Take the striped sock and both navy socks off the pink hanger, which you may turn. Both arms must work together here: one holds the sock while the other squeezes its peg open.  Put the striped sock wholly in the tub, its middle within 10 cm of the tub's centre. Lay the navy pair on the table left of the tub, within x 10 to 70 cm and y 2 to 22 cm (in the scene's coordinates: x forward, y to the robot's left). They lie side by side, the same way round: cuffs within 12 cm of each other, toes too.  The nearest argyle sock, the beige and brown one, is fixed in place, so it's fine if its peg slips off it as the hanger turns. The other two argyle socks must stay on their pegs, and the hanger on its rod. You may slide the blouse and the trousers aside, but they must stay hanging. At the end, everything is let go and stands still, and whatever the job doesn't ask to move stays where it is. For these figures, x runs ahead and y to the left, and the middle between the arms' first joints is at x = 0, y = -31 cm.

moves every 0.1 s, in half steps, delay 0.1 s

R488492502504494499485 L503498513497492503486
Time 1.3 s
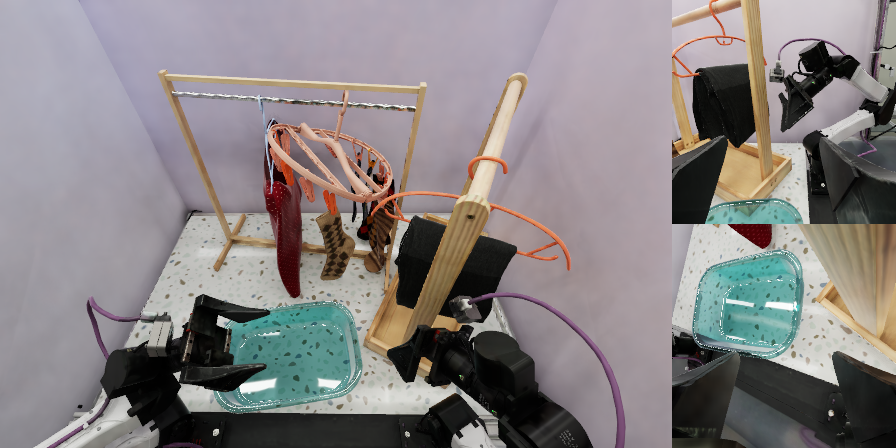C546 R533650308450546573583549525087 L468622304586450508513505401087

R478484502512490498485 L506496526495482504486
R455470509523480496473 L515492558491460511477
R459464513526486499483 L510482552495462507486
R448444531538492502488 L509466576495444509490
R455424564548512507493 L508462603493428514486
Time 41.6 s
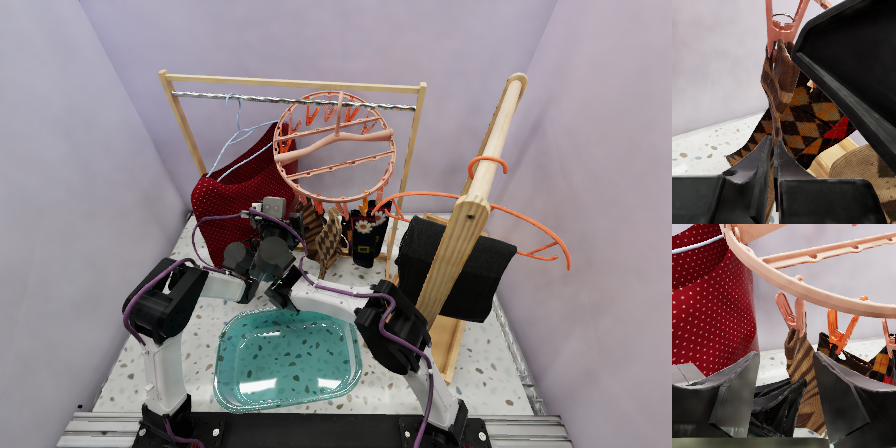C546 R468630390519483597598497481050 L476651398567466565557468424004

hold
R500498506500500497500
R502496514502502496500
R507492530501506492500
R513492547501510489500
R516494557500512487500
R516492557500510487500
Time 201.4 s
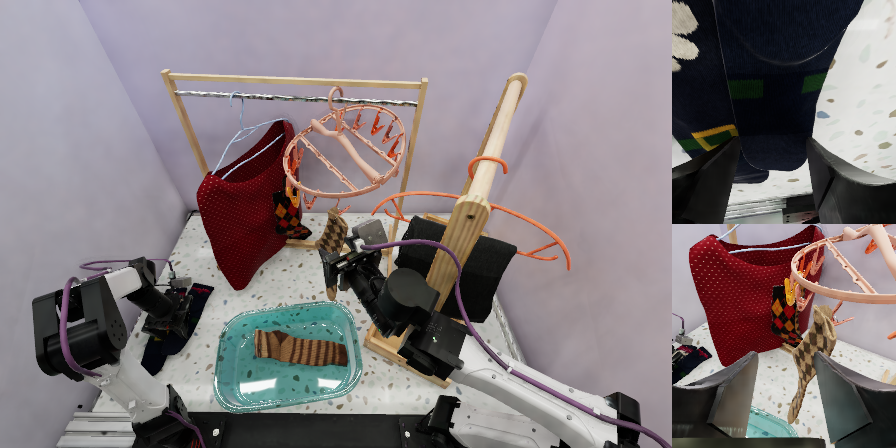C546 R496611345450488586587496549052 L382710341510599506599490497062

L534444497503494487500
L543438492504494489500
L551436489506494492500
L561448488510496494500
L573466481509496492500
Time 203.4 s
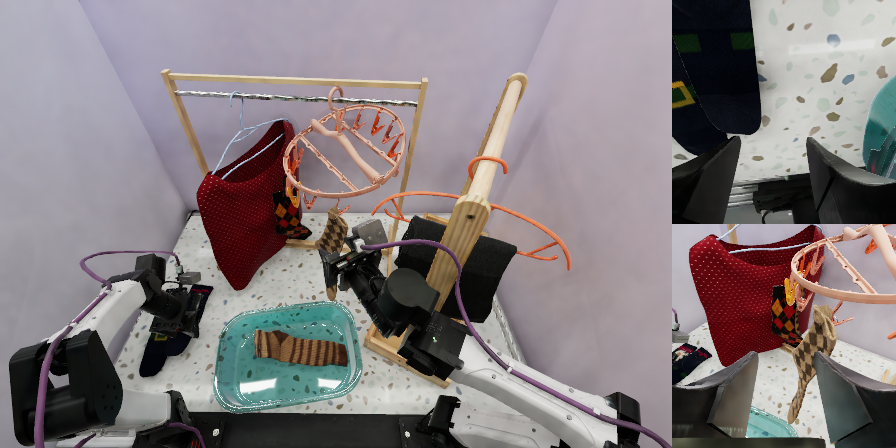C546 R496611345450488586587496549052 L396694338507597523599495491062

L552370590560516497506
L554368593562518493505
L554366596565520493500
L546380586558516491500
L543394576550514492500
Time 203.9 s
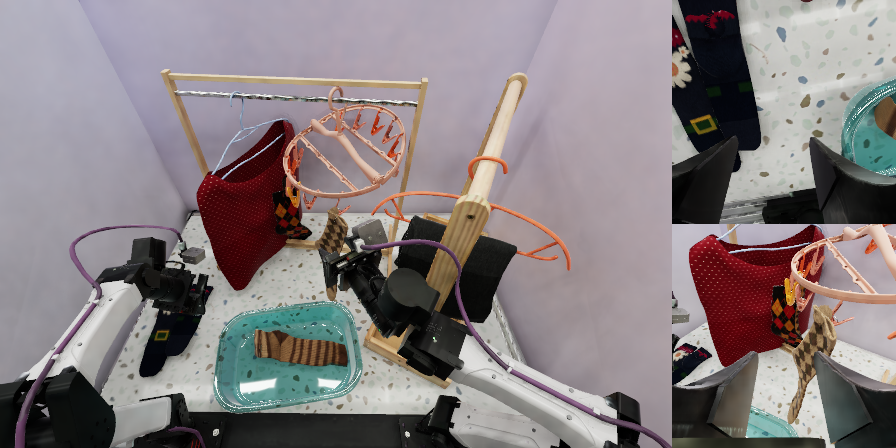C546 R496611345450488586587496549052 L403677350509587548598502479068

L533416558539510491500
L527430548532508491500
L523436540528506492500
L522438536525504492500
L522438536525504492500
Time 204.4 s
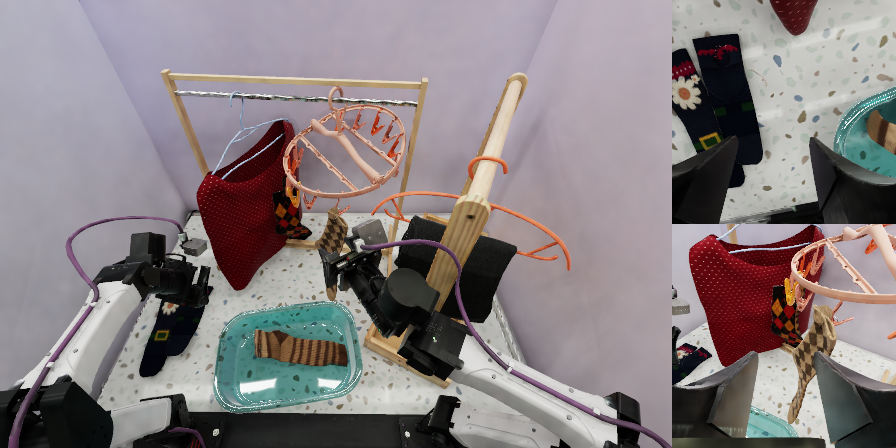C546 R496611345450488586587496549052 L404674353510584553597503477068

L521438535525504492500
L519444531523504494500
L514462520516502494500
L508484509507500496500
L504500502
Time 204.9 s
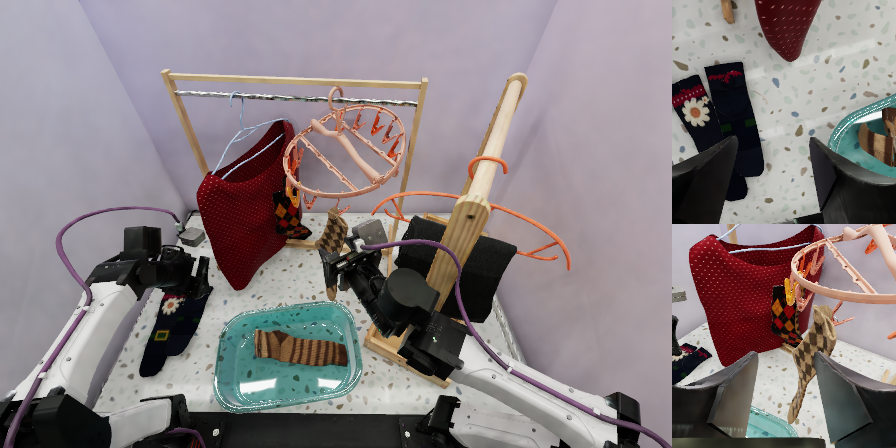C546 R496611345450488586587496549052 L406666358514577562597503475068

L500506500
L499506498
L499508498
L499506498
L499506498
L497506500
L496506498
L496506498
L497506500
L497506500
L497506500
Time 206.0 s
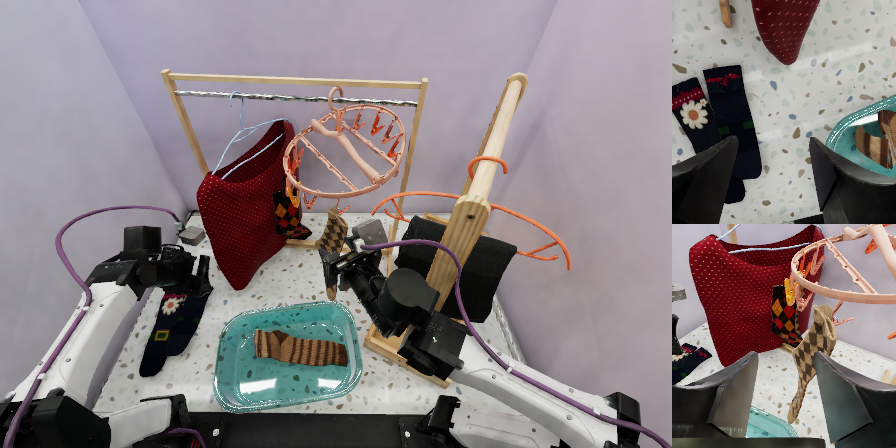C546 R496611345450488586587496549052 L407665358514577562597502475068

L499504498
hold
hold
hold
hold
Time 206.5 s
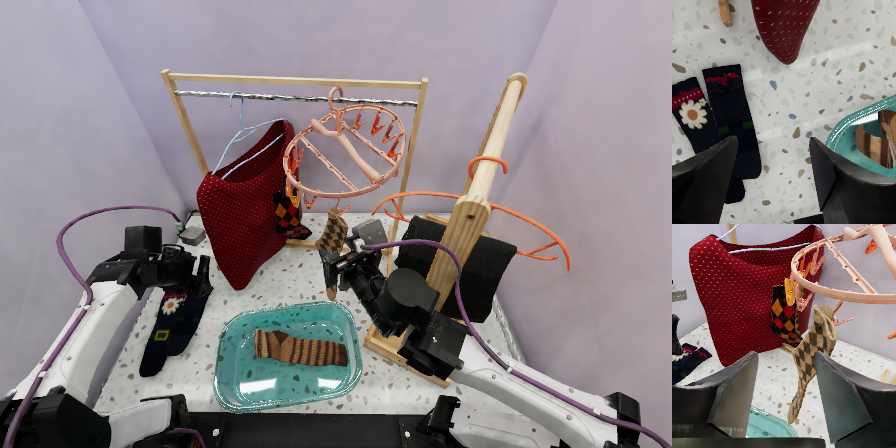C546 R496611345450488586587496549052 L407666358514577562597502475068

hold
hold
hold
hold
hold
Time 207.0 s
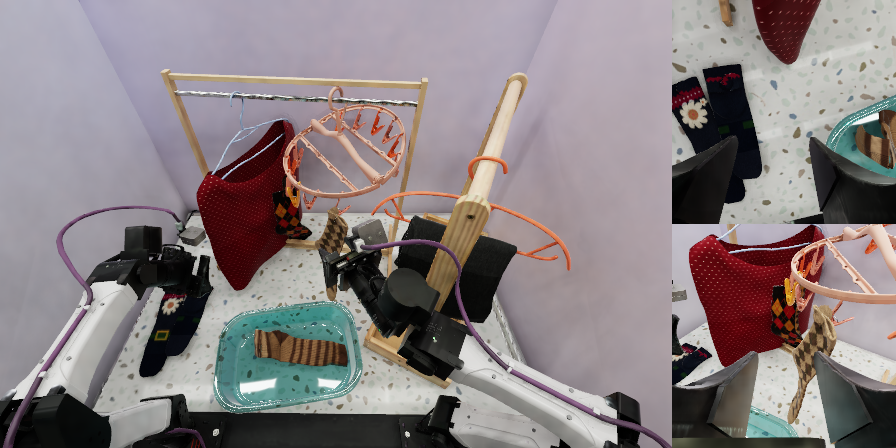C546 R496611345450488586587496549052 L407666358514577562597502475068

done
